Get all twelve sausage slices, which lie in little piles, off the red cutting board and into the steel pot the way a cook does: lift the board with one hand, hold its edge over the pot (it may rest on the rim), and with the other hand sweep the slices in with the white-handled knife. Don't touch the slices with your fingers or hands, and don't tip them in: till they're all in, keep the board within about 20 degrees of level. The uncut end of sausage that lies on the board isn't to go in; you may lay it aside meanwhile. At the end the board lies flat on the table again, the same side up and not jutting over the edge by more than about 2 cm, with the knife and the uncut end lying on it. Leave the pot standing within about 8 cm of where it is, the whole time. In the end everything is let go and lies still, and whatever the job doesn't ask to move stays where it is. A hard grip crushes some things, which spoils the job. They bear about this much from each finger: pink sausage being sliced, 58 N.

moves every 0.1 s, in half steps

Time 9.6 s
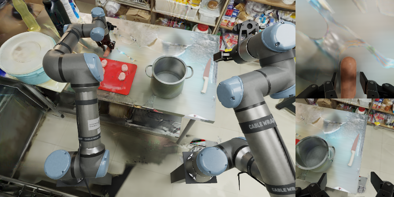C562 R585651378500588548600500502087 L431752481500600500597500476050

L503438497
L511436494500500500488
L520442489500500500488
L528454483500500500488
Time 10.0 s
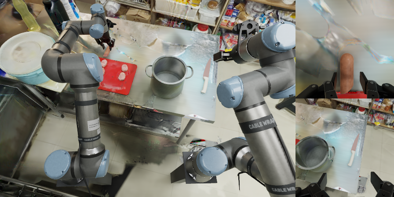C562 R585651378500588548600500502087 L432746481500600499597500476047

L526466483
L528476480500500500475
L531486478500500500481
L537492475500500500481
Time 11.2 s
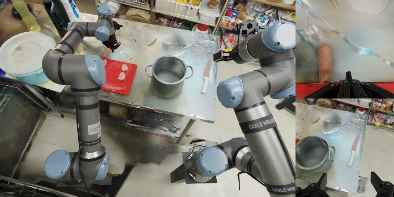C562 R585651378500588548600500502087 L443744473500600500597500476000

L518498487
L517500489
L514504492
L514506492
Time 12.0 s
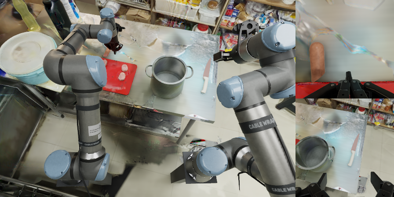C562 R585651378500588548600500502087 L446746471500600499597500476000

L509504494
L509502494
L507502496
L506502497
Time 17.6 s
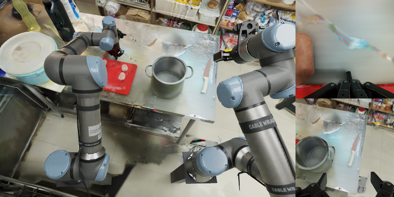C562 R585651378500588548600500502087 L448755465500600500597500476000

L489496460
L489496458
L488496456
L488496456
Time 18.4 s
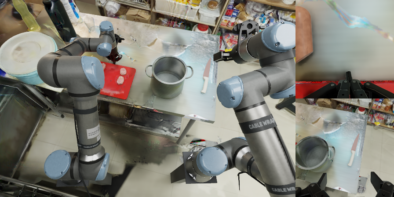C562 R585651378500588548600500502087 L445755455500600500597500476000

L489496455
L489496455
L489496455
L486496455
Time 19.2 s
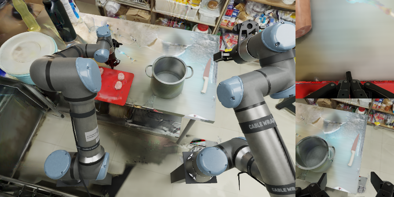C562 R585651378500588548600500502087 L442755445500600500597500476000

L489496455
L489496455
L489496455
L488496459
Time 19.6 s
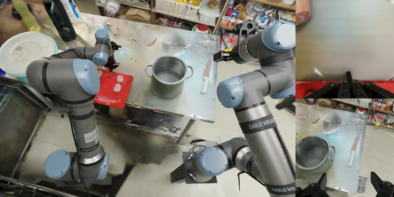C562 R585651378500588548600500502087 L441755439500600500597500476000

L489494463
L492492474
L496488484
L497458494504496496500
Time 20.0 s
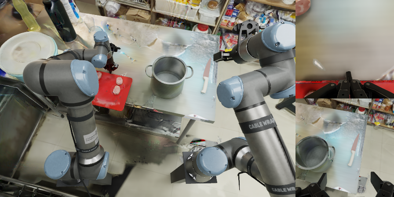C562 R585651378500588548600500502087 L440755436500600500597500476000

L500430500507492490500
L487400479511484480514
L478378455514476472505
L461368423517472466512
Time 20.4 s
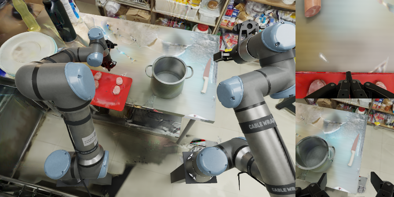C562 R585651378500588548600500502087 L439745434507600504598494481003

L450366398517468461512
L457398413514476469511
L455400404514474469509
L451398396514474469510
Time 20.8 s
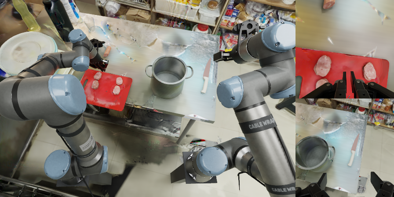C562 R585651378500588548600500502087 L433731423520597511598481492013

L446390385516472465513
L440380374516468462510
L452406401511476469512
L454408402513476470512
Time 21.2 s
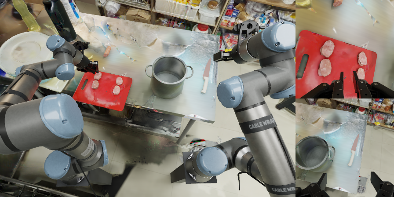C562 R585651378500588548600500502087 L427718409532593520594467502023

L454408402513476470509
L462424419511480475507
L471440436509484480500
L482462459506490486500
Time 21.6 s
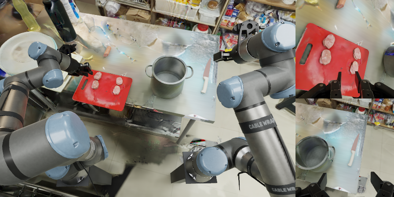C562 R585651378500588548600500502087 L422709400539588527590457508031

L490478476504494493500
L496488487
L499494493
L499496496
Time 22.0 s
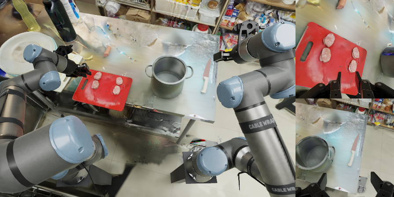C562 R585651378500588548600500502087 L421707397541587529589455509031

hold
hold
hold
hold
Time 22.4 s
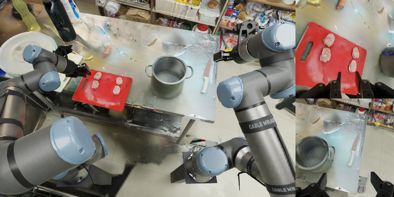C562 R585651378500588548600500502087 L421706397541586529589455509031

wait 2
L496512499497500497500
L480540489494498491500
L459580476489496483500
L437626456486492472500
L423664433486488457500
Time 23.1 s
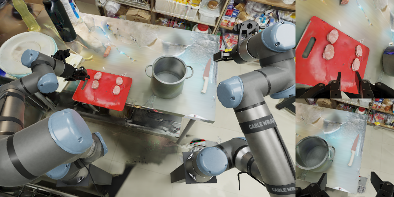C562 R585651378500588548600500502087 L417715395546585527586450512031

L418688412488482445500
L426694394495474432500
L444682384503466424500
L465658385515456418500
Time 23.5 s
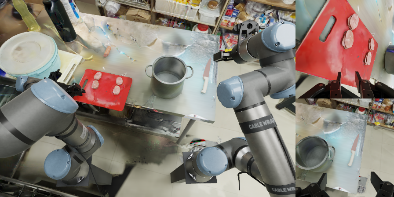C562 R585651378500588548600500502087 L407738383564572528569431522031

L485622400526444418500
L500584421536436422500
L507546445541430431500
L509514469543428441500
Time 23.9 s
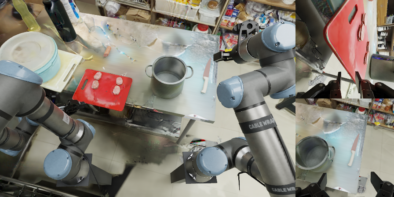C562 R585651378500588548600500502087 L406750372573544552536410524031

L504492487540430452500
L500480500534438463500
L496478504526452475500
L494482506517468483500
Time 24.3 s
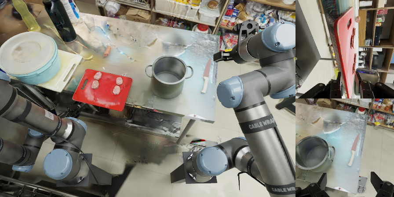C562 R585651378500588548600500502087 L406749371562523575515403517031

L496488504510482490500
L497494503506490494500
hold
hold
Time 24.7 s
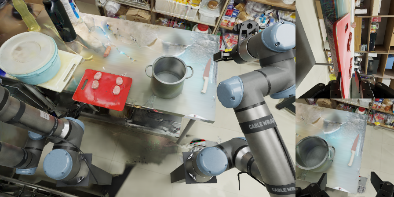C562 R585651378500588548600500502087 L406748371558518579511402515031

hold
hold
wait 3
L501502501
L503504503503500497500
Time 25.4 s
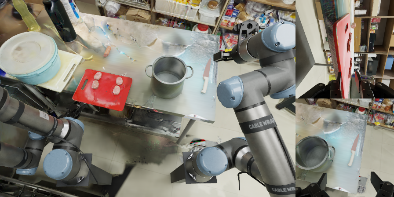C562 R585651378500588548600500502087 L406748371558518580510402514031

L506512506509500494500
L507518510513500490500
L507524513517500489500
L508526514520500486500
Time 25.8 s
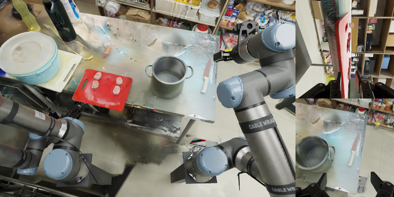C562 R585651378500588548600500502087 L407749372558512580507401510031

L511526517520500486500
L513526518520500486500
L515520521514500489500
L518514524510500493500
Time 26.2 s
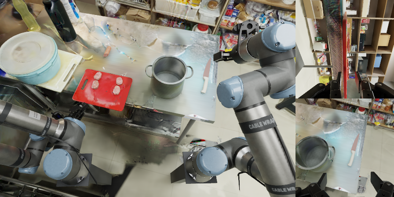C562 R585651378500588548600500502087 L408752375559503581501400502031

L520510528507500496500
L522506531
L524502533
L524502533
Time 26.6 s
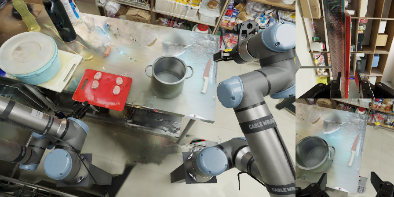C562 R585651378500588548600500502087 L411753378559500581500400500031

L524500533
L522500534
L522500534
L522500534
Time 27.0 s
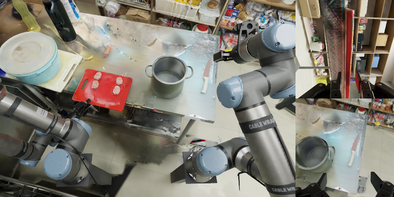C562 R585651378500588548600500502087 L414753382559500581500400500031

L520500531
L518500527
L514500523499500501493
L511500517499500501493
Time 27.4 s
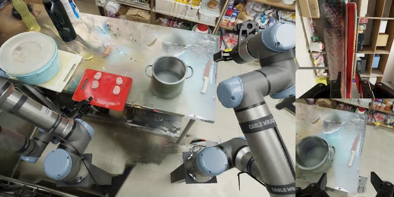C562 R585651378500588548600500502087 L416753385559500581500400500031

L507500513500500500481
L504500507500500500481
L503498506500500500472
L501500504500500500475
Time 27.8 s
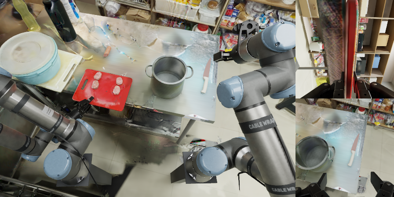C562 R585651378500588548600500502087 L417753386559500581500400500015

L500498503500500500482
L500498503500500500487
L499494501500500500491
L499488501500500500491
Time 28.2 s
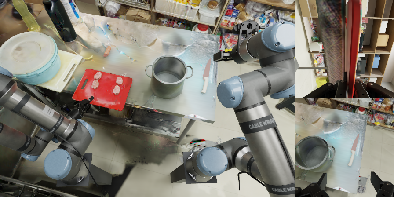C562 R585651378500588548600500502087 L417753387559500581500400500009

L500472500500500500491
L500456500
L506430503500504500491
L511408506500508500491
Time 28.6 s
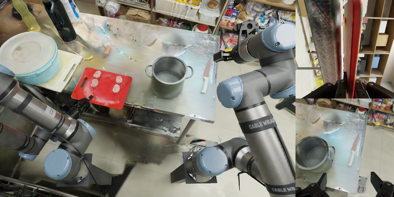C562 R585651378500588548600500502087 L417748387559500581500400500009

L518384513500514500491
L523366517500520500491
L530354524500524500491
L537348528500528500491
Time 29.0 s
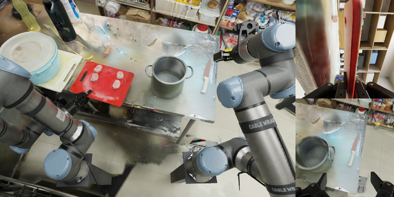C562 R585651378500588548600500502087 L419733389565500576500400500009

L544346536500532500491
L549346541500534500491
L552346544500536500491
L555348547500536500491
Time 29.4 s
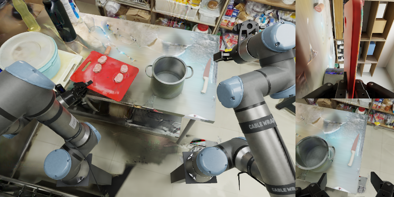C562 R585651378500588548600500502087 L425715394575500567500400500009

L551364543500532500491
L546378538500530500491
L532414527500520500491
L521444516500514500491
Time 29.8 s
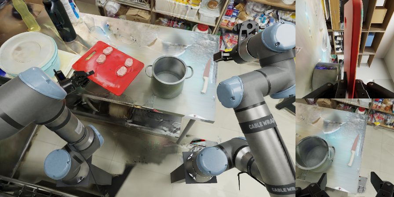C562 R585651378500588548600500502087 L430701399582500557500400500009

L511470509500508500491
L506486503
L501494501
hold
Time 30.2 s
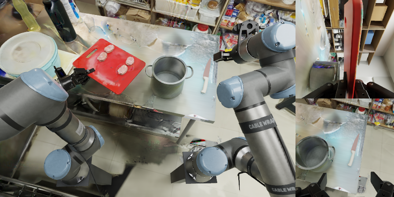C562 R585651378500588548600500502087 L431698400583500555500400500009

hold
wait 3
L507502507500504500491
L515500516500508500491
L524500524500512500491
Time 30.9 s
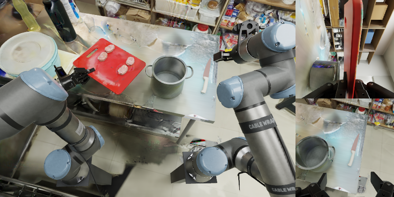C562 R585651378500588548600500502087 L432698400584500554500400500009

L531498528500514500491
L535498533500516500491
L537498534500516500491
L537500534500516500491
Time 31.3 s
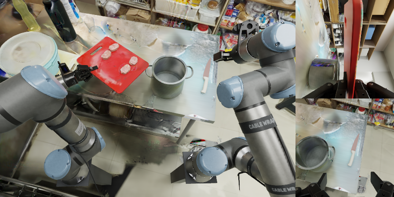C562 R585651378500588548600500502087 L436698404588500548500400500009

L532500530500514500491
L532500530500514500491
L532500530500514500491
L534500531500514500491
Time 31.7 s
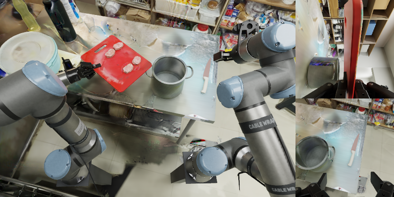C562 R585651378500588548600500502087 L439698407590500543500400500009

L535500533500514500491
L537500534500514500491
L537500534501514499491
L537500534501516499491
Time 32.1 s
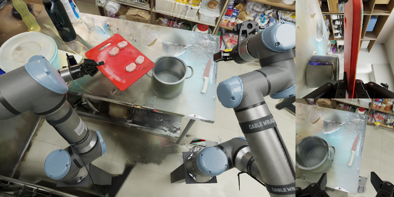C562 R585651378500588548600500502087 L443698411593500537500400500009

L530500530501514499491
L531500531499512499491
L532500530499512499491
L534500531499512499491
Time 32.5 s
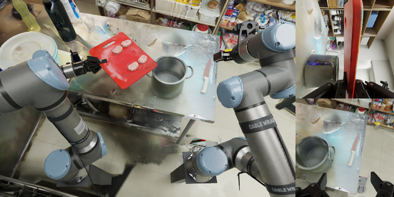C562 R585651378500588548600500502087 L447698415595499532499400500009

L535502533500512500491
L537502534500512500491
L537502534500512500491
L537502534500512500491
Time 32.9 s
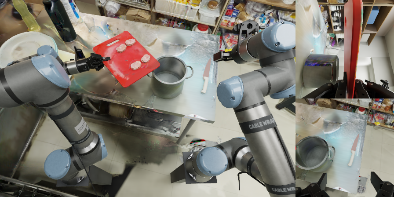C562 R585651378500588548600500502087 L451698419596499527499400500009

L531502528500510500491
L531502528500510500491
L532502530500510500491
L534502531500510500491
